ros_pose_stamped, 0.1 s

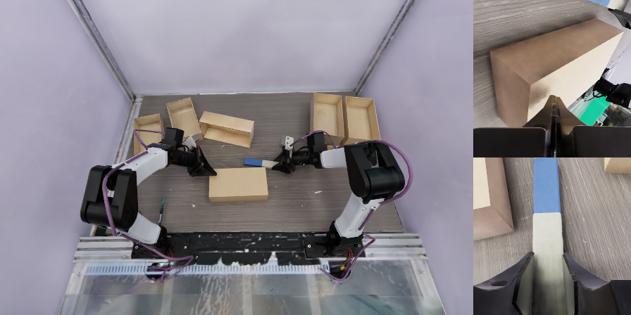R 324 -125 21, 17 90 -39, 98 -20 -3, 31. L 263 124 79, 16 -72 -68, 18 -65 74, 0. Camera -113 16 856, 49 2 -87, 0 -100 -3
right_pose: {position: {x: 0.3237, y: -0.1248, z: 0.0212}, orientation: {x: -0.651, y: -0.522, z: -0.419, w: 0.359}}
right_gripper: {position: 0.0307}
left_pose: {position: {x: 0.2630, y: 0.1242, z: 0.0792}, orientation: {x: 0.908, y: 0.115, z: 0.036, w: 0.401}}
left_gripper: {position: 0.0000}

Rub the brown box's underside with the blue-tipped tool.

right_pose: {position: {x: 0.3080, y: -0.1348, z: 0.0709}, orientation: {x: -0.629, y: -0.606, z: -0.413, w: 0.259}}
right_gripper: {position: 0.0000}
left_pose: {position: {x: 0.2631, y: 0.1244, z: 0.0797}, orientation: {x: 0.908, y: 0.117, z: 0.037, w: 0.400}}
